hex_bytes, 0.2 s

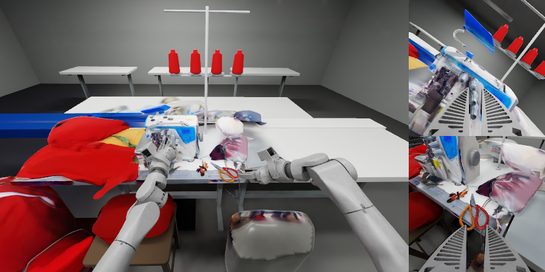R 194 569 559, -45 67 59, 80 0 60, 38. L -172 457 684, -1 0 100, 82 -58 1, 25. Base. Camera 651, 1 54 84, 100 -1 0

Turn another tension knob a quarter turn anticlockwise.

800800800800800800AC681D7E380680D80480ACC6800800800
